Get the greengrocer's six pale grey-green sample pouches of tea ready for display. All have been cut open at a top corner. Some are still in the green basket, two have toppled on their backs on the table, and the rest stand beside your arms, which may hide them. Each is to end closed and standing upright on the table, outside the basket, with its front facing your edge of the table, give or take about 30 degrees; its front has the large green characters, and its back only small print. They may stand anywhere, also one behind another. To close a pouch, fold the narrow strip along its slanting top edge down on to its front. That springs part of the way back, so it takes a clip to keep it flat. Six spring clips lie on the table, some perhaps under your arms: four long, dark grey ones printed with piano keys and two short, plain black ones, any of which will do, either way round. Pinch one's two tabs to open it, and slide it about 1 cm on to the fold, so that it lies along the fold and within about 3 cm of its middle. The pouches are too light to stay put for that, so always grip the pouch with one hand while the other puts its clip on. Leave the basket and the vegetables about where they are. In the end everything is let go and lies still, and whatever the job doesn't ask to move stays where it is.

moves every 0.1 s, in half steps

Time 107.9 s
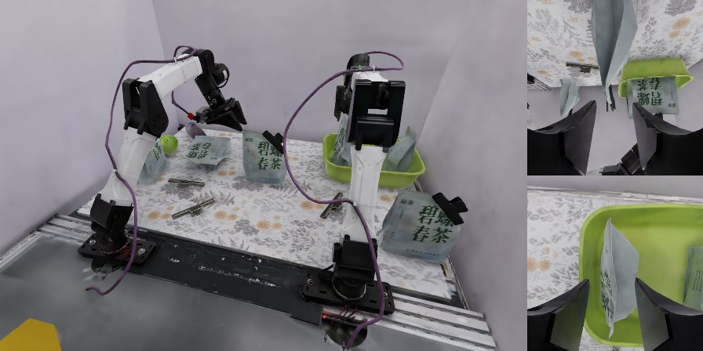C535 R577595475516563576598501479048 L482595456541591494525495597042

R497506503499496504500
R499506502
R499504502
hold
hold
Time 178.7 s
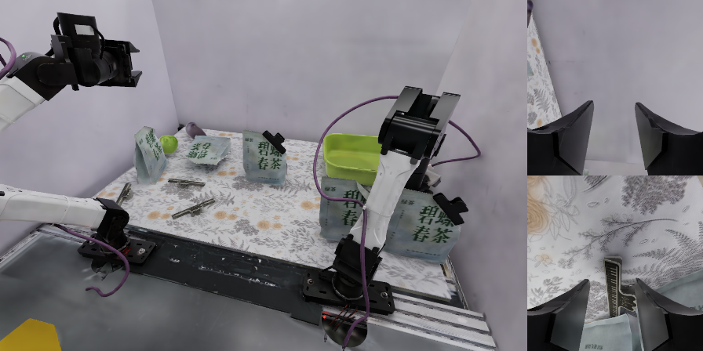C535 R601641397506600501546499411048 L417535428485509598510401511047

R496528499
R496528499
R496526499
R496526499
R496526499
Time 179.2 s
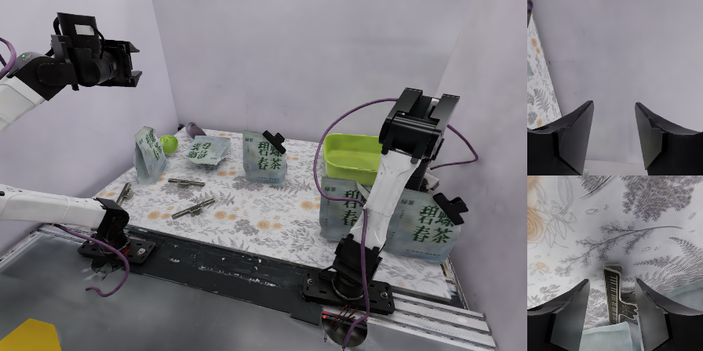C535 R601644397506600501546498411048 L417535428485509598510401511047

R496528499
R496528499
R494528500
R500500500
hold
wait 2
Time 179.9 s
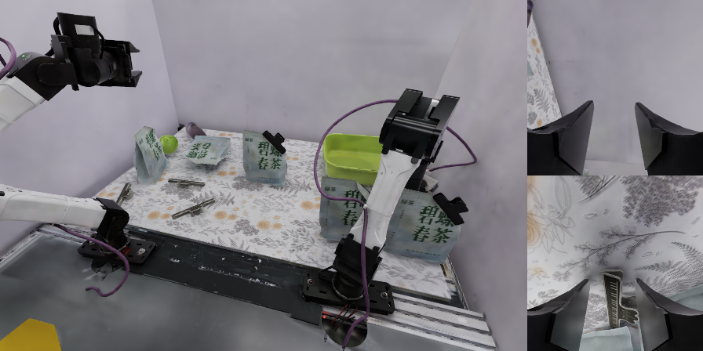C535 R601646397506600501546498411048 L417535428485509598510401511047

R500500500500500500460
R500500500500500500460
R500500500500500500463
R500500500500500500482
R500500500500500500482
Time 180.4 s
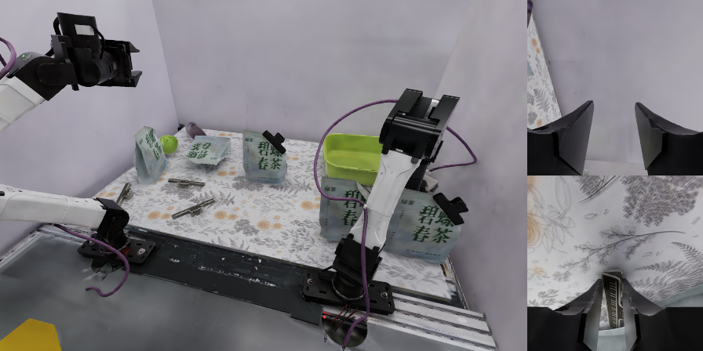C535 R601646397506600501546498411019 L417535428485509598510401511047

R500500500500500500482
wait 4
R501500504
R502498508499500502490
R507496519
R512492530499502502490
R509492541498506501490
R502490547498510501490
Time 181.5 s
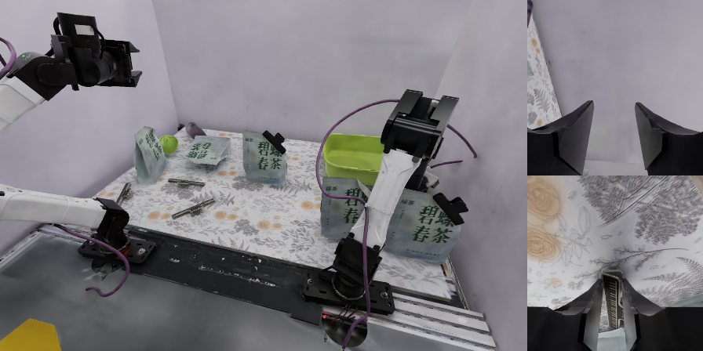C535 R604646401506600502545499411019 L417535428485509598510401511047

R487490538500528500490
R477492525500546500490
R468496511499560502490
R465498507499566502490
R459500502497564503490
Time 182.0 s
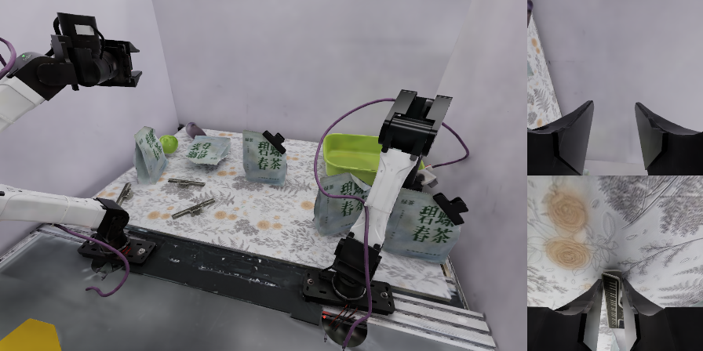C535 R601646409506600501522500402019 L417535428485509598510401511047

R457498501496560501490
R463496499498548501490
R462498498499538502490
R469500494499524502490
R475502492499514502490
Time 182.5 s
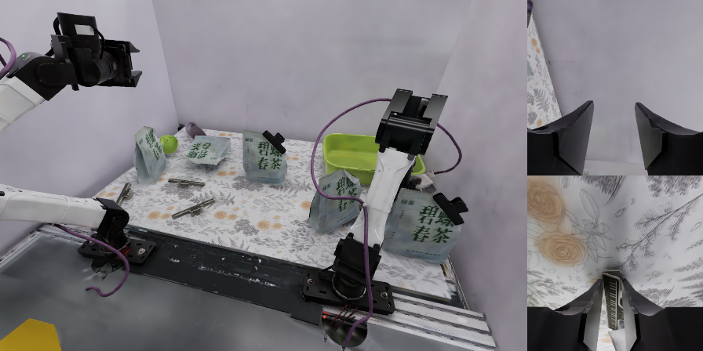C535 R597646409506600498499499400019 L417535428485509598510401511047

R479500491499506502514
R481500491499504502514
R480498487497502503527
R480496487497502503516
R479478483495502503511
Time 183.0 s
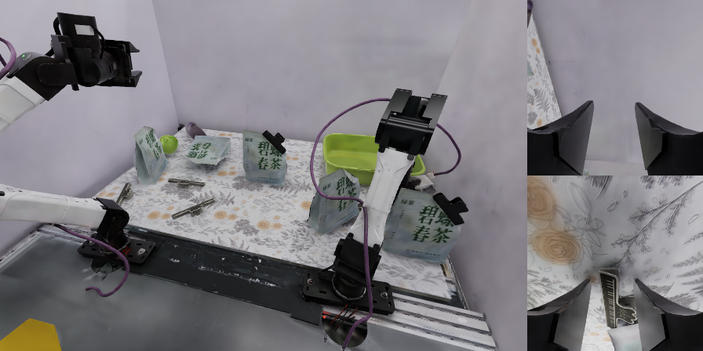C535 R596646409506600497496498400045 L417535428485509598510401511047

R478460481493504504500
R472436489493506496500
R467410500497510488500
R449414518504510474500
R430430525505512465500
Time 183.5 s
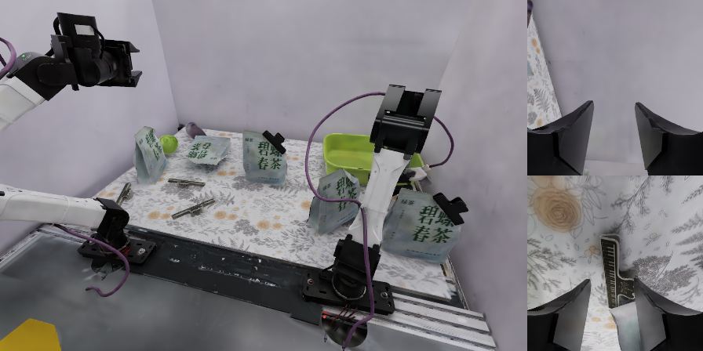C535 R590638410509600496494496400045 L417535428485509598510401511047

R408456512505510464500
R398482496502508467500
R417498484503506472500
R441502489506504476500
R473504493508504481500
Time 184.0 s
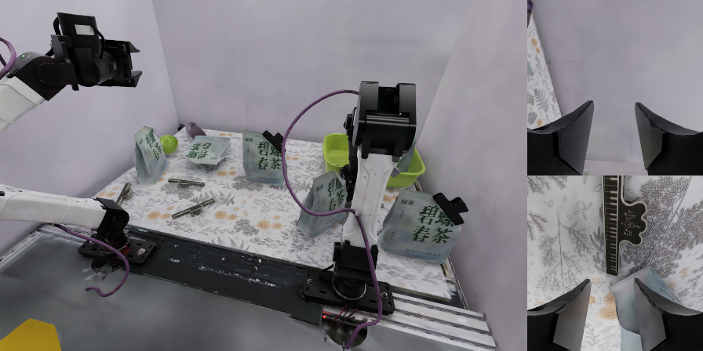C535 R570636410521598495498496400045 L417535428485509598510401511047

R495508495507504488500
R509506496506504490500
R511502493504504491500
R511498495502502491500
R511494495502502493500
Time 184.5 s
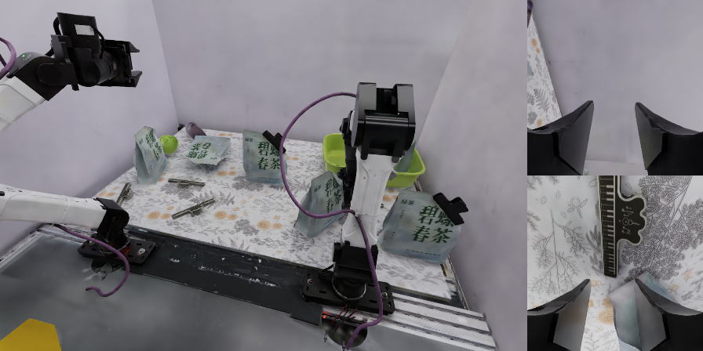C535 R568638410524597496497497400045 L417535428485509598510401511047

R509494494502502493500
R509494494502502493500
R509494494502502493500
R507494496502502493500
R506492498503502495500
R504494501
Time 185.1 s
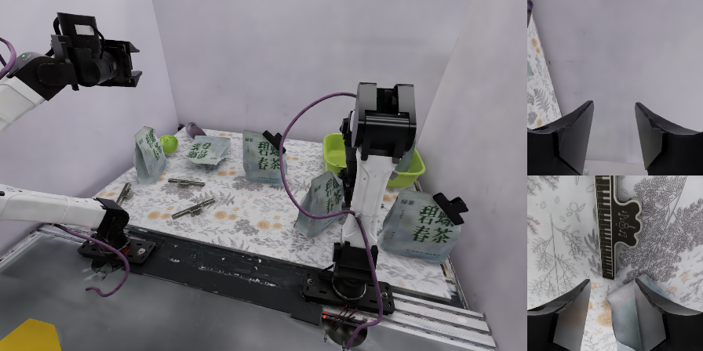C535 R569637409526596496496497400045 L417535428485509598510401511047

hold
hold
hold
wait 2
R490500501499496521495
R482500503500492541495
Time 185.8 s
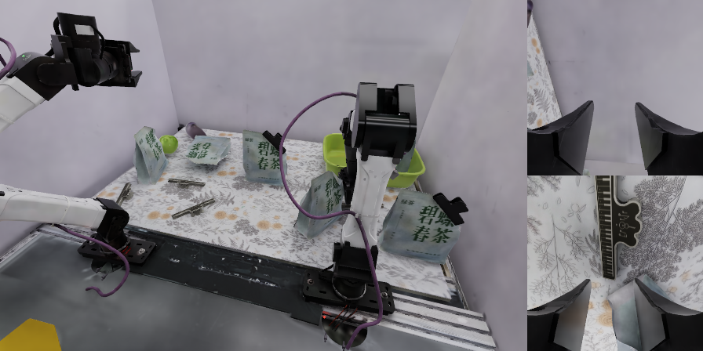C535 R569637409525597497496498400043 L417535428485509598510401511047

R485498506501494549500
R496498509501496549500
R501502510499498535500
R500506506496498526500
R494506502494498518500
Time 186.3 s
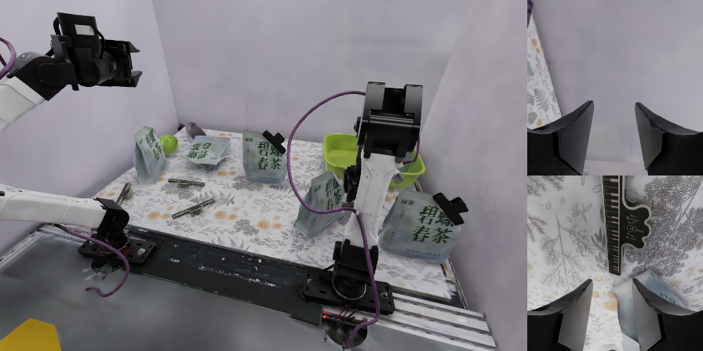C535 R570637411508600500495500400041 L417535428485509598510401511047

R494502502495498514500
R496502501497498511500
R496504499496498509500
R496504499496498509500
R496504499496498509500
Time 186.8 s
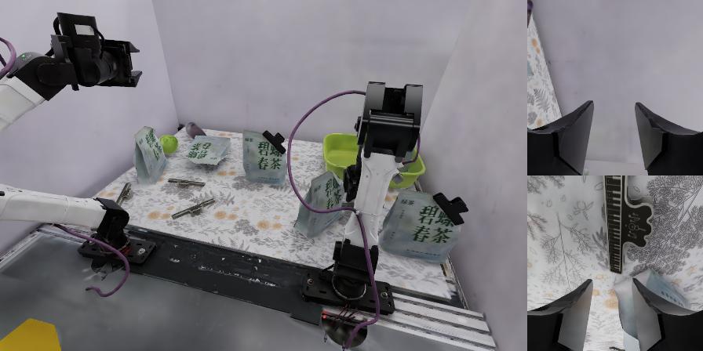C535 R570637411506600499495500400041 L417535428485509598510401511047

R498504499496498509500
R498502499498498507500
hold
hold
hold
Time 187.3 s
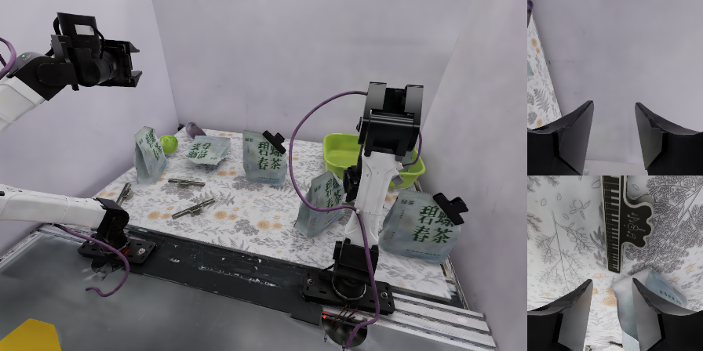C535 R570637411502600498496498400041 L417535428485509598510401511047

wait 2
R502506499
R502512499
R502512499
R503518497
R503524495
R503524495
R502528493
R502530493
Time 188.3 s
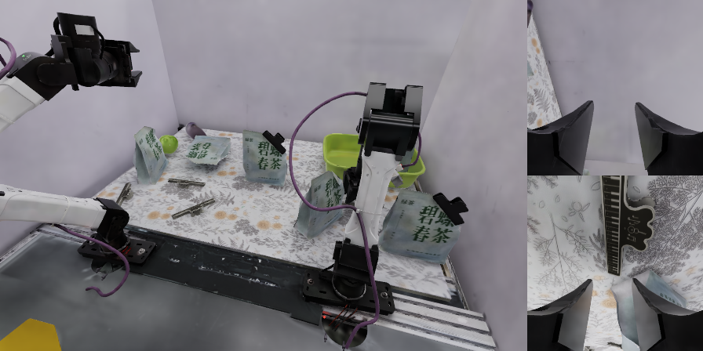C535 R570638411502600498497498400041 L417535428485509598510401511047

R502528493
R503528495
R503530495
R503530495
R503532495
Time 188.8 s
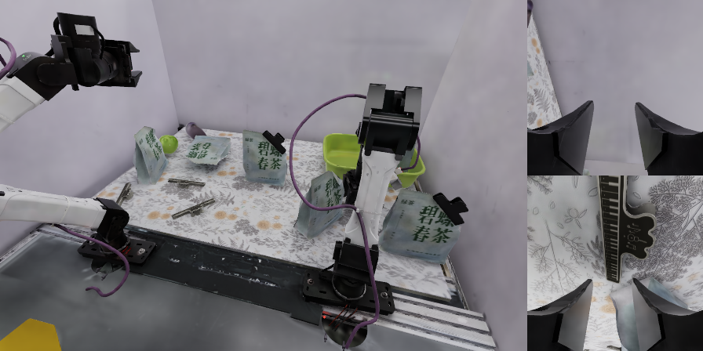C535 R570641410502600498497498400041 L417535428485509598510401511047

R503530495
R503530497
R503530495
R501530496
R501530496
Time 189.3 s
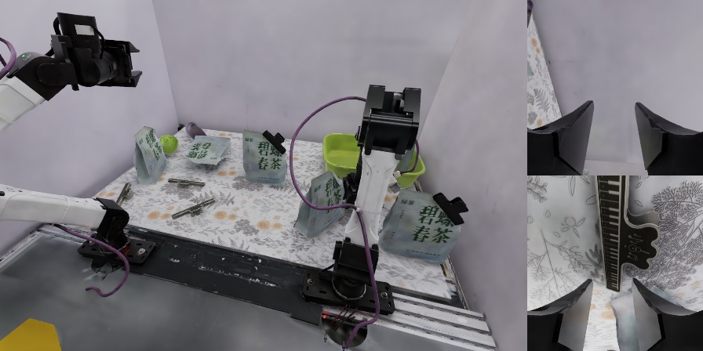C535 R570644410502600497497498400041 L417535428485509598510401511047

R501530496
R501530496
R501530496
R501528496
R500532494
R500500500
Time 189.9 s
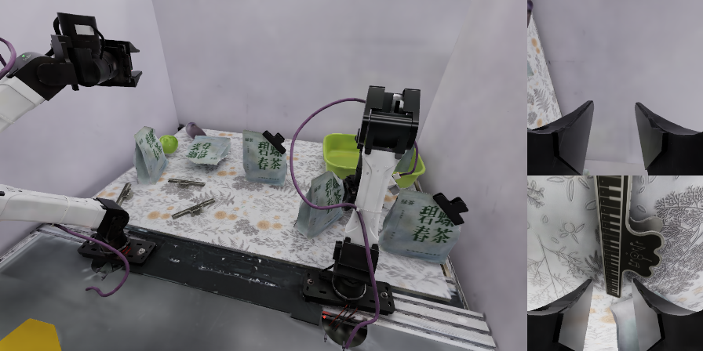C535 R570646411502600498497498400041 L417535428485509598510401511047

hold
hold
hold
R501500502502500499460
R501500502502500499460
R501500502502500499473
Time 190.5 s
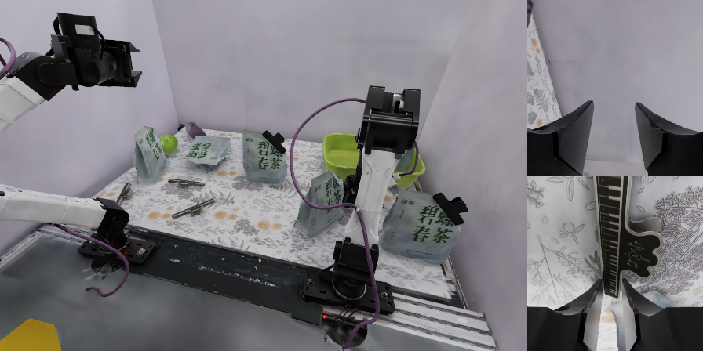C535 R570646411502600498497498400019 L417535428485509598510401511047

R501500502500500500482
R501502502500500500482
R500500500500500500482
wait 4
R498494492496500501490
R494486485494498502490
R498460492498494501490 L514516492493510506508
R502434499501488498490 L527532487487522512508
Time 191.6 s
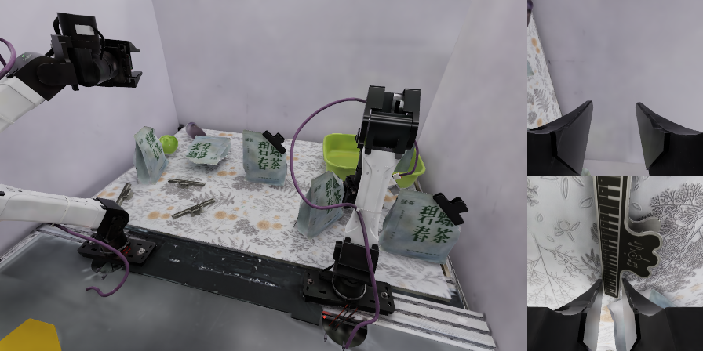C535 R570645410501600496497496400019 L418536428486509599510401511052

R515384542530462482490 L544552470478538518506
R527342578559438466490 L554568455471548524500
R530308591578422451490 L555576440468554527500
R532294597585416438490 L555578432468558527500
R519296590583414429490 L549576427468556527500
